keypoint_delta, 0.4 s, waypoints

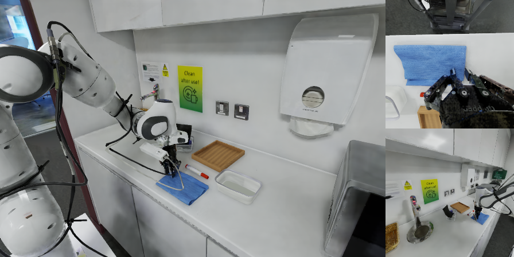R -116 544 718, 0 100 -1, -76 0 65, 34. Camera 569, -1 41 91, 100 2 0

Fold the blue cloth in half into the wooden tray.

R501500500474501523526500479
